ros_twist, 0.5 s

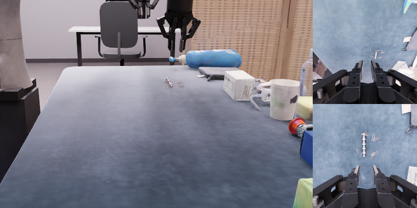R 505 290 139, -3 15 -99, 100 10 -1, 24. L 412 592 225, 5 -59 -80, 100 9 0, 17. Camera 388 -736 258, 5 96 -29, 100 -5 2

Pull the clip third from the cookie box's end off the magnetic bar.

right_twist: {linear: {x: 0.000, y: -0.001, z: 0.000}, angular: {x: 0.00, y: 0.00, z: 0.00}}
right_gripper: {position: 0.023}
left_twist: {linear: {x: 0.000, y: 0.000, z: 0.000}, angular: {x: 0.00, y: 0.00, z: 0.00}}
left_gripper: {position: 0.017}
